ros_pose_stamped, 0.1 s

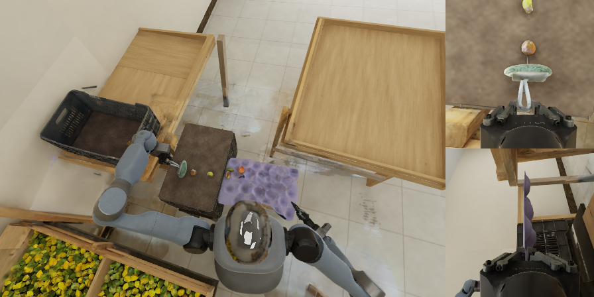R 217 -270 223, 77 63 11, 4 14 -99, 5. L 400 463 436, -1 -5 -100, -99 13 0, 26. Camera -1 -1 1552, 40 12 -91, 5 -99 -11
right_pose: {position: {x: 0.2170, y: -0.2700, z: 0.2229}, orientation: {x: -0.589, y: 0.311, z: -0.292, w: 0.687}}
right_gripper: {position: 0.0051}
left_pose: {position: {x: 0.4003, y: 0.4633, z: 0.4358}, orientation: {x: 0.660, y: -0.751, z: 0.017, w: 0.021}}
left_gripper: {position: 0.0264}

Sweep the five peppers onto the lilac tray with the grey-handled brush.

right_pose: {position: {x: 0.2244, y: -0.2725, z: 0.2220}, orientation: {x: -0.588, y: 0.312, z: -0.293, w: 0.686}}
right_gripper: {position: 0.0000}
left_pose: {position: {x: 0.3959, y: 0.4398, z: 0.4240}, orientation: {x: 0.660, y: -0.751, z: 0.015, w: 0.023}}
left_gripper: {position: 0.0000}
